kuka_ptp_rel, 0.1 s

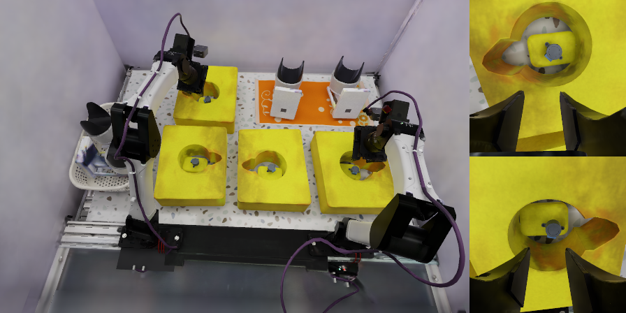R joints -14 73 59 -51 -2 -9, 258 -368 128, 40 -7 -91, -9 -100 3, 43. L joints -11 124 116 -49 2 2, 510 196 137, 52 -15 -84, -24 -97 2, 43. Camera -165 18 893, 47 3 -88, 4 -100 -1

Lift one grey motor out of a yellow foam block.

R: PTP_REL {A1 -0.56, A2 0.03, A3 -0.17, A4 0.06, A5 -0.26, A6 0.10}
R: GRIP(42.6)
L: PTP_REL {A1 -0.35, A2 1.99, A3 2.73, A4 -0.36, A5 -0.60, A6 -0.76}
L: GRIP(42.4)
